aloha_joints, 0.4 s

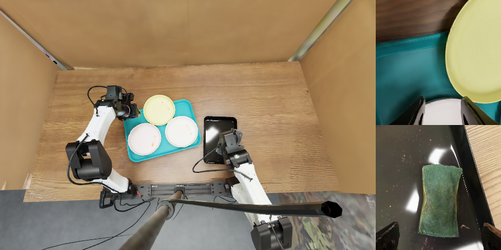R joints 13 52 30 -48 13 33, 200 -247 88, 40 -16 -90, -37 -93 0, 71. L joints 3 104 75 -46 14 -6, 392 227 102, 27 -23 -93, 6 -96 26, 29. Camera 23 -49 940, 33 0 -94, -3 -100 -2
[0.055, 1.811, 1.314, -0.808, 0.240, -0.101, 0.31, 0.235, 0.908, 0.528, -0.846, 0.235, 0.575, 0.75]

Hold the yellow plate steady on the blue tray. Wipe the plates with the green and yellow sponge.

[0.071, 1.942, 1.482, -0.926, 0.294, -0.095, 0.24, 0.226, 0.988, 0.592, -0.872, 0.215, 0.609, 0.68]
